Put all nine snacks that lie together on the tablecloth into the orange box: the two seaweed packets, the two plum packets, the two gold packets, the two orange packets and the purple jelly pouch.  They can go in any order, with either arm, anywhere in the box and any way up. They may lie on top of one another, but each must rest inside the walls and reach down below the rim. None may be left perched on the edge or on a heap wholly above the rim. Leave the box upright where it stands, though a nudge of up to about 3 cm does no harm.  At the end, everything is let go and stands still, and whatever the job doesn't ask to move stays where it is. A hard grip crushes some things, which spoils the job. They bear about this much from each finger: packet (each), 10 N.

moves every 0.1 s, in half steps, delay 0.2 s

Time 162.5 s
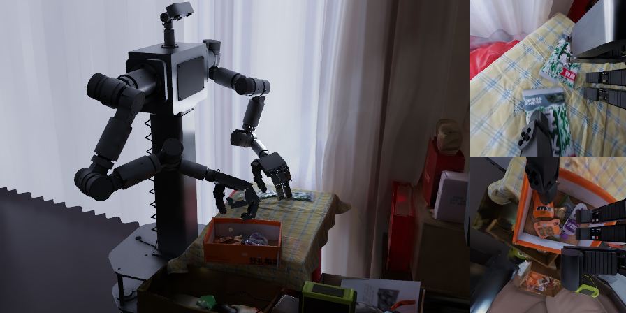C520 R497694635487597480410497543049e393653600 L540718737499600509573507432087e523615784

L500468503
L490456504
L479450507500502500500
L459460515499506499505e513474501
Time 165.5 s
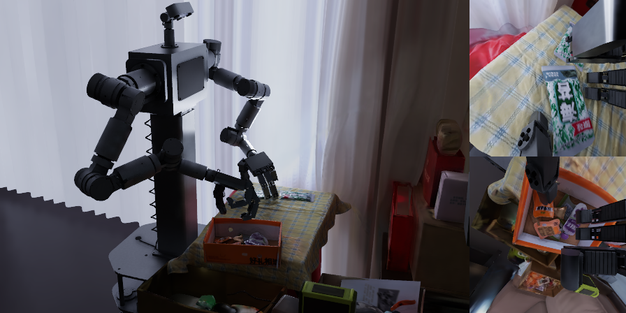C520 R497694635487597480410497543049e393653600 L527720742500600509571506430090e524621788

hold
hold
hold
L499500501
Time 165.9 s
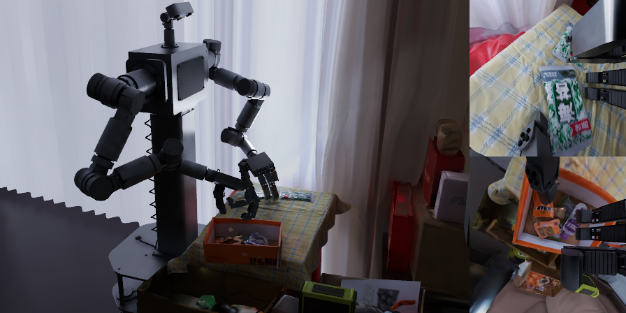C520 R497694635487597480410497543049e393653600 L527720741500600509571507430090e524621788

L499498501
L499500501500500500495
L497502503499500499495
L496504504499500499493
L494504503497500500495
L494504503497500500496
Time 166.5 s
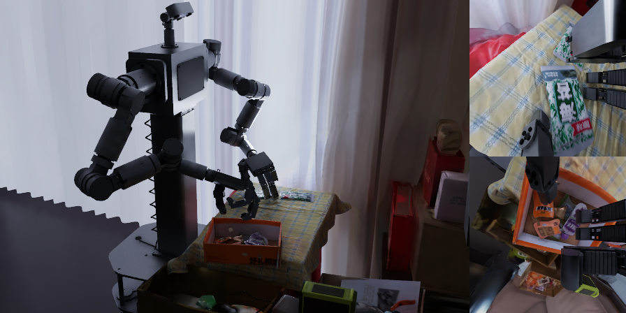C520 R497694635487597480410497543049e393653600 L527720742501600509571505430079e524621788

L494504506500500500495
L494504506497500500496
L493504504494500500500
L494504503496500501495
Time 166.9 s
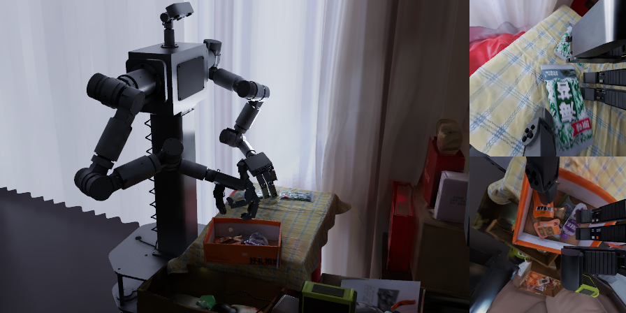C520 R497694635487597480410497543049e393653600 L526720742502600506571503430068e523623789

hold
hold
hold
hold
